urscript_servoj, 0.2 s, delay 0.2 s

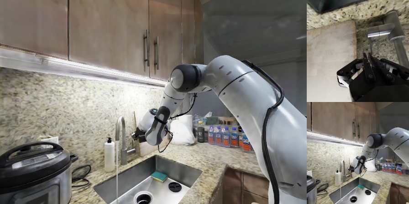R joints -9 36 -8 -104 -34 193 35, 796 -157 158, 75 -14 -65, 19 98 0, 12. Camera 42 404 427, 70 -71 1, -71 -70 -1
servoj([-0.1624, 0.6315, -0.1467, -1.8148, -0.5997, 3.3668, 0.6097])
rq_move(220)

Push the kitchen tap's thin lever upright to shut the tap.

servoj([-0.1360, 0.4715, -0.1738, -2.0016, -0.6111, 3.3636, 0.6069])
rq_move(51)
